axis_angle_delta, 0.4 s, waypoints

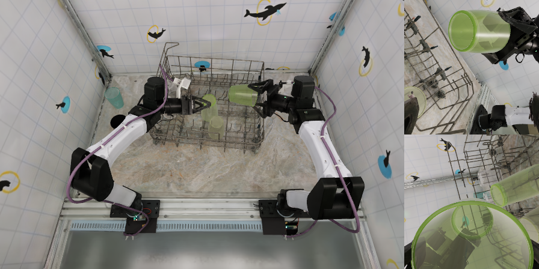R 353 -167 296, 57 76 -31, -27 -19 -94, 82. L 315 13 292, 17 -96 -22, -54 -27 80, 95. Camera -177 -10 954, 49 4 -87, 1 -100 -4

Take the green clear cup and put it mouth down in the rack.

right position: 0.6 5.9 4.2; rotation: 0.86 -0.51 0.07 19.6; gripper: 4.1
left position: 2.3 0.7 4.2; rotation: -0.61 0.64 0.47 36.8; gripper: 9.6
